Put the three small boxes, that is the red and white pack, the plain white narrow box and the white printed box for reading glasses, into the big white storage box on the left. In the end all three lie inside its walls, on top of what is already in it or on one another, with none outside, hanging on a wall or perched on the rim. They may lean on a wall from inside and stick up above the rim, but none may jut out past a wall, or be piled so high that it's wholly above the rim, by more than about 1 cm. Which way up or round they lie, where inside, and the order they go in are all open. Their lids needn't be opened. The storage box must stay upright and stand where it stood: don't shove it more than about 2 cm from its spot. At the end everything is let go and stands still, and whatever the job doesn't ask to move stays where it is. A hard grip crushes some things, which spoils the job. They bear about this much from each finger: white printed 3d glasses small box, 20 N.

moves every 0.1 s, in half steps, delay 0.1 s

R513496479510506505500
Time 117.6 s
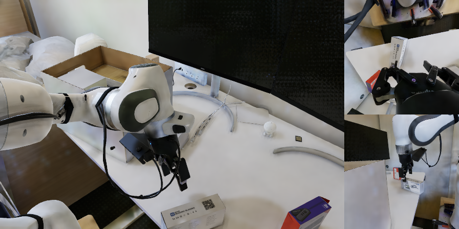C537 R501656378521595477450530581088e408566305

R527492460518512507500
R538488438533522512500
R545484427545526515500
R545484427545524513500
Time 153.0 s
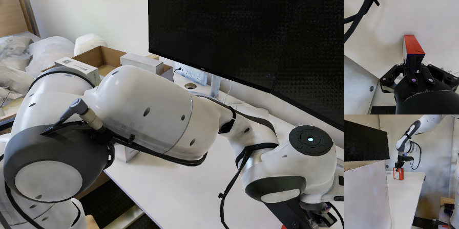C537 R589661357533593517454500589034e459559326

R502504500
hold
hold
R496502500
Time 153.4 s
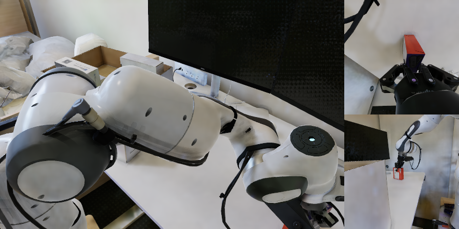C537 R589661357534593517454500589034e460559326

R496502500
R490472505
R483440511
R458398531500496500490
R435358548500494498490
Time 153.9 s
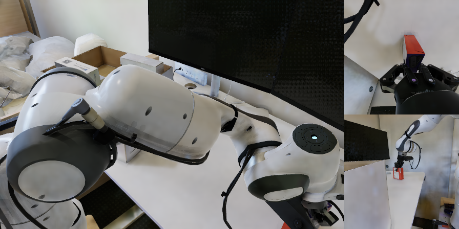C537 R589658359532593518453499588034e457559325

R403344568498490498490
R379344578498486498490
R362360585496480498490
R356378585496476496490
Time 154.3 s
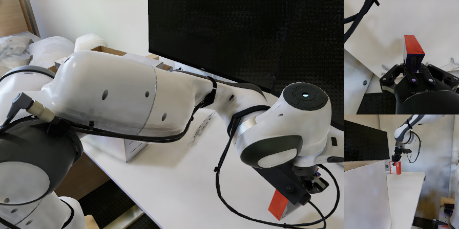C537 R577638372529593522444498583034e446557323

R354396585494472496490
R352408583494470496490
R352414583494466496490
R354414583496462496490
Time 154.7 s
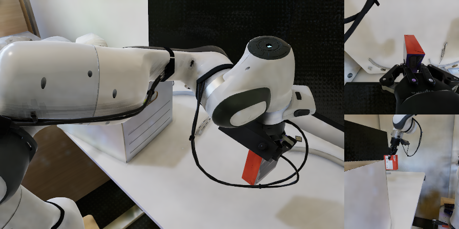C537 R557624389525593527431498572034e433558318

R356414583496456496490
R358412585498452496490
R362412589500448496490
R364412591500446496490
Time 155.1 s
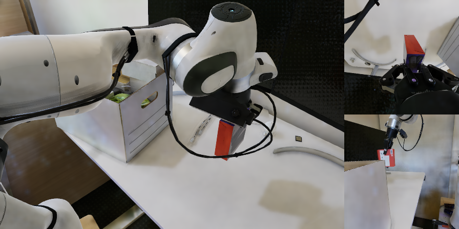C537 R537612404519593532415499553034e427559314

R364414593498444496490
R366418596498442496490
R365420598498442496490
R367424600498440498490
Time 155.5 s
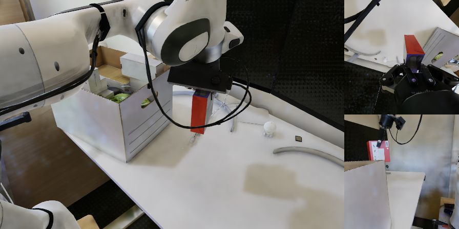C537 R519603418510593536404499529034e426559312

R369430602498440498490
R371436606498438498490
R373444610498438498490
R371448612498438498490
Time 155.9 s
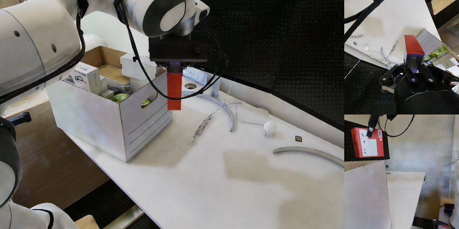C537 R495593436497593538400500492034e430558315

R371454612498438498490
R368458614498438498490
R368464614498440498490
R366468614498442498490
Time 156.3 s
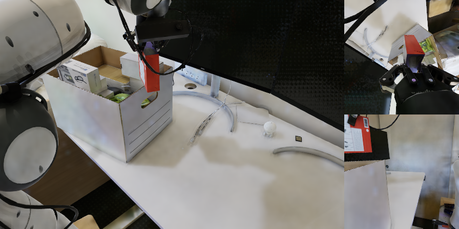C537 R476589451487593535407500464034e436557322

R366476614500444500490
R366480614500446500490
R366488614500450500490
R366492614498452498490
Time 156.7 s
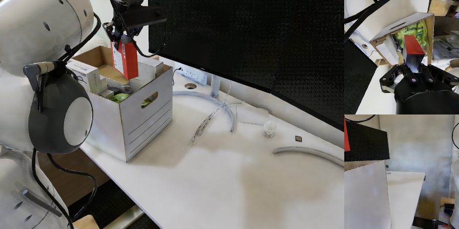C537 R454588468476592530421500438034e442559335

R369498612498456496490
R371500610500460494490
R392498597500470494490
R413496583500478496490
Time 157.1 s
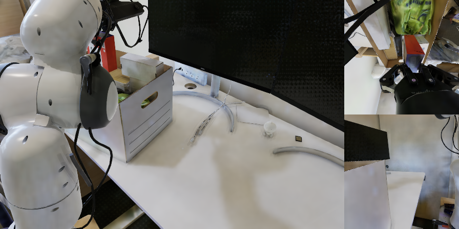C537 R429591485469592522441499419034e447565355

R454486555500490496490
R486478533
R507472514502506496490
R512470503502508494490
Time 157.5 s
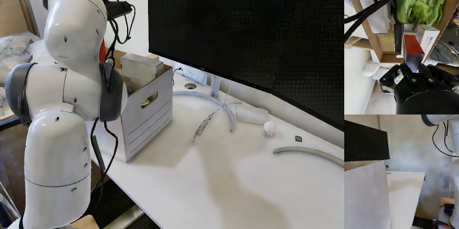C537 R421593492466592519448498415034e448571366

R510470495502508494490
R508474493500508494490
R506480492500508494490
R504488494500506496490
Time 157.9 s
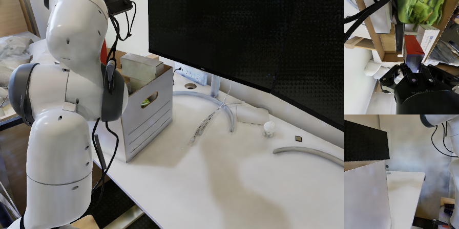C537 R422590492468593520446500416034e448572367

R504496496
R502502496
R502504496
R502502496
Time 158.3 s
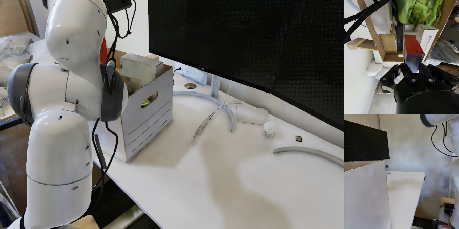C537 R423589492469593521444500417034e448571367

R502502496
R502502496
R500502496
R500502496
R500502496
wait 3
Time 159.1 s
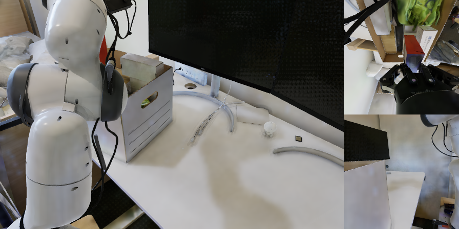C537 R423589491470593520444500417034e448571366

hold
hold
R498500504
R486518505
R474536504
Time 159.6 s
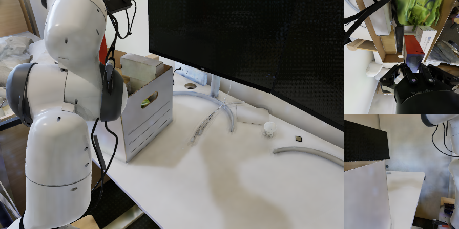C537 R423590491470593520444500417034e448571366

R470560506
R472576504
R482570499
R490558495
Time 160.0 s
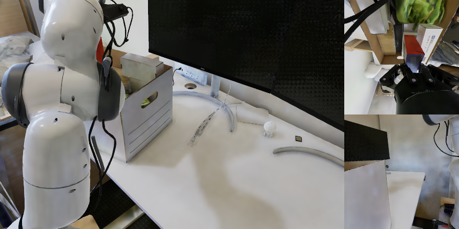C537 R419600492471594520444500417034e447569364

R498542496
R498530496
R498516498
R496506500504498504490
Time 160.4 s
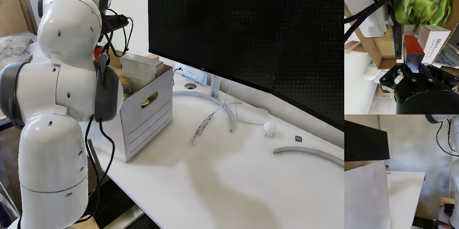C537 R419606492471594519444500417034e447568361

R494498502504498504490
R494498502504498504490
R494498504504498504490
R494498504504498504490
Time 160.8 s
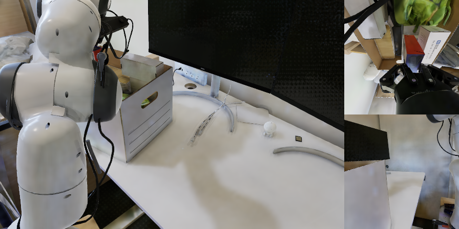C537 R419606491471594520444500417034e447567360

R496496504
R496496504
R498496502
hold
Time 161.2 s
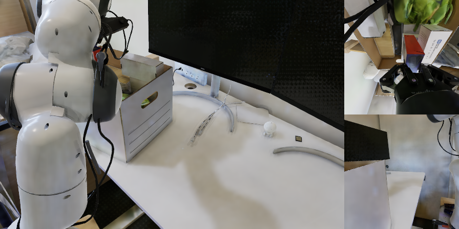C537 R418606492469593521444500417034e447567360

hold
hold
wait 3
R502500500500500500519
R502500500500500500519
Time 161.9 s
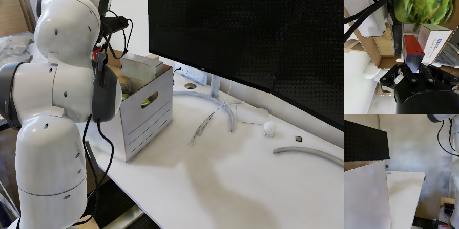C537 R418606492469593521444500417034e446567360

R500500500500500500519
R500500500500500500513
hold
hold
